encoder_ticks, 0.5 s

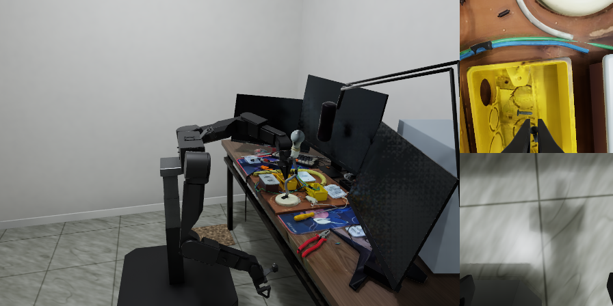R joints 7 11 -3 -72 -10 7 44, 421 -299 -398, 38 1 -92, 0 -100 -1, 99. L joints 96 -15 -101 74 93 -33 -61, 594 -43 75, -1 -34 -94, -100 2 0, 5. Torso joints 180. Base. Camera 0 -1617 815, 17 92 -34, 98 -18 0
2130,2176,2009,1226,1933,2127,2544,99,3140,1881,901,2892,3110,1676,1351,5,180,0,0,2048

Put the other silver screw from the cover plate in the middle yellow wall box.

2130,2176,2009,1226,1933,2127,2544,99,3126,1881,901,2890,3093,1678,1365,0,180,0,0,2048
